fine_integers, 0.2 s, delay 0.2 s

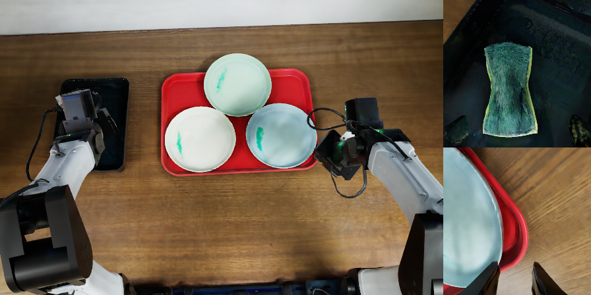R 310 -215 65, 23 20 -95, -64 -71 -31, 24. L 414 351 74, 53 30 -79, 48 -88 -1, 73. Camera 24 33 901, 36 -1 -93, -4 -100 -1
31031,-21490,6549,-26622,10312,-2103,2400,41398,35141,7407,-27365,-6994,-9290,7305

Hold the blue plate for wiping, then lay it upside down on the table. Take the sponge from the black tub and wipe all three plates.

31848,-21302,6953,-26143,10642,-1669,2399,42376,35638,8145,-27075,-7295,-9571,7202
